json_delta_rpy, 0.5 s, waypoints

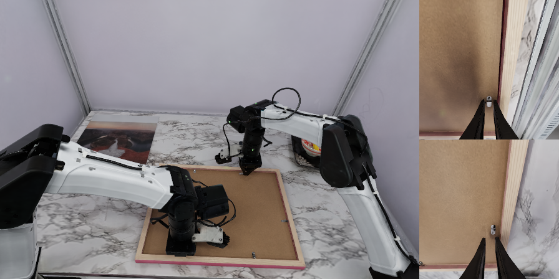R 378 -121 39, 1 0 -100, 100 -1 1, 16. L 108 68 30, 0 0 -100, -100 1 0, 15. Camera -167 24 640, 76 -2 -65, 1 -100 4

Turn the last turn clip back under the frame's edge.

{"right": {"position": {"x": 3.1, "y": 0.3, "z": -15.6}, "rotation": {"roll": -0.8, "pitch": 1.4, "yaw": 0.0}, "grip": 0.16}, "left": {"position": {"x": 0.9, "y": -2.7, "z": -7.2}, "rotation": {"roll": 0.9, "pitch": 0.0, "yaw": 0.0}, "grip": 0.16}}
